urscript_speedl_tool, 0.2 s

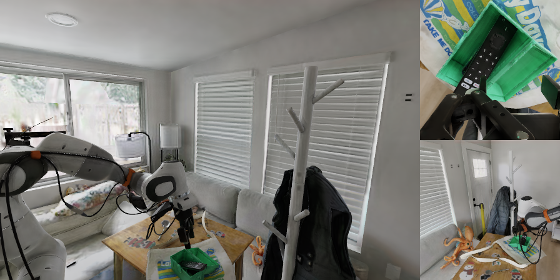R -68 546 784, 22 97 -4, 14 0 99, 67. Camera 668, 0 15 99, 100 -3 0

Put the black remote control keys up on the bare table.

speedl(in_tool([-0.085, -0.069, 0.003, 0.05, 0.21, 0.53]), a=5)
rq_move(66)
